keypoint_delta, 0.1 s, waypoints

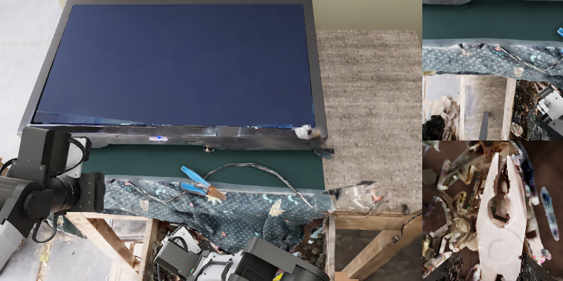R -84 1014 262, -9 89 46, 76 -23 60, 46. L -275 677 304, 2 89 46, 100 0 -4, 67. Camera 873, -4 86 51, 100 5 0

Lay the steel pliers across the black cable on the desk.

R498499502497500501505496506 L500499500503501501494500502
